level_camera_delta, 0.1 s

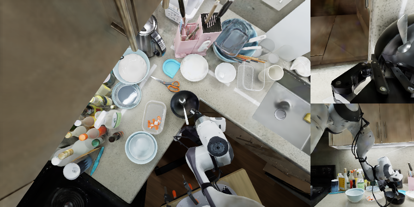R 244 789 -2, 8 94 34, -80 -15 58, 6. Camera 861, 0 100 6, 100 0 0

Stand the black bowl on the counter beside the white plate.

R502502509505503501494
